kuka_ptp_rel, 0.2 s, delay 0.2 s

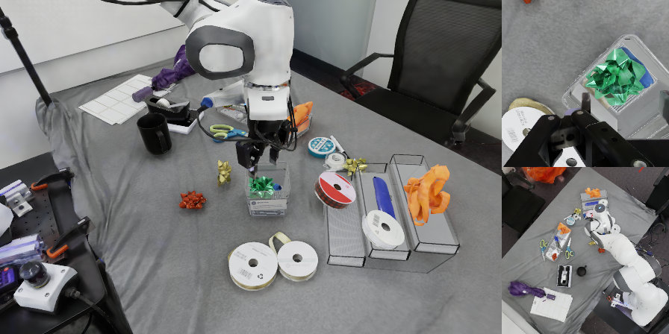R joints -7 35 -20 -101 13 131 45, 578 -285 126, -7 0 -100, 98 18 -7, 65. Camera 274 -721 606, 39 63 -67, 82 -57 -5

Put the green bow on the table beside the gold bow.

PTP_REL {A1 0.30, A2 0.06, A3 -0.31, A4 0.01, A5 0.22, A6 -0.05, A7 -0.12}
GRIP(65.7)
